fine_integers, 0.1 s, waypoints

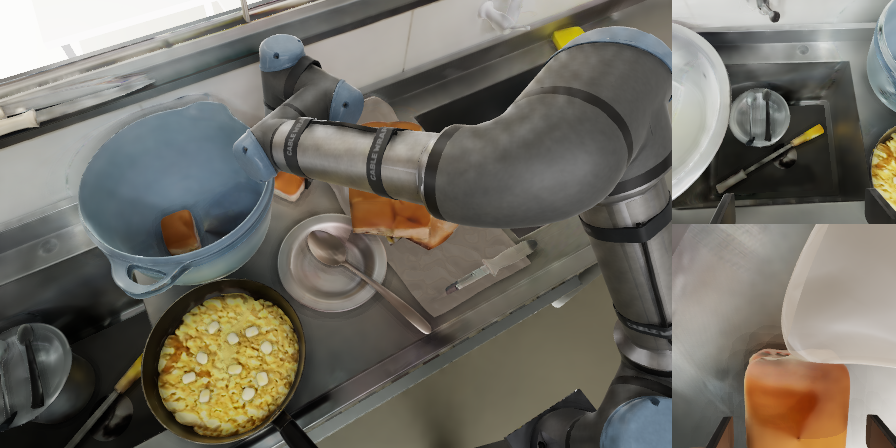R 710 -177 33, -7 8 -99, -80 -60 0, 88. L 379 407 432, 47 -1 -88, -1 -100 1, 88. Camera 152 5 798, 46 -24 -86, -47 -88 0
71010,-17744,3281,-27688,13799,1482,8752,37873,40747,43160,30347,-93,7663,8755

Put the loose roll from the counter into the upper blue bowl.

70841,-17685,2641,-27617,13957,1484,8716,37874,40748,43162,30347,-92,7664,8760
